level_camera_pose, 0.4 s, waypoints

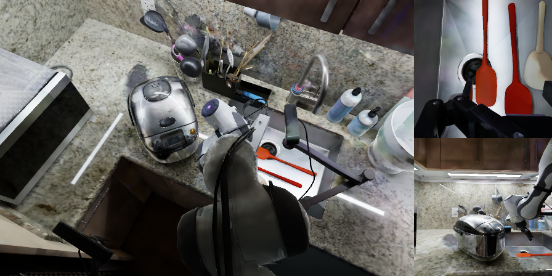R 197 965 422, 56 83 -2, -41 25 -88, 83. Camera 1008, 0 90 43, 100 0 0
R549741355556583498459525412083

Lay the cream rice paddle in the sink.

R549741356555583496459523412083
